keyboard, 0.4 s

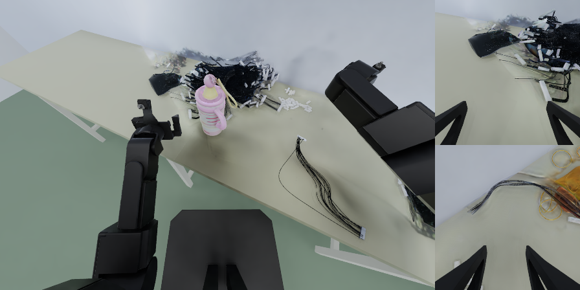R 487 384 423, 48 83 29, 48 3 -88, 48. L -195 386 339, 1 34 94, 100 -3 0, 99. Base. Camera 446, 0 86 50, 100 0 0

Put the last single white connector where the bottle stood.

R> d46 r7 s39 k1 e8 j2
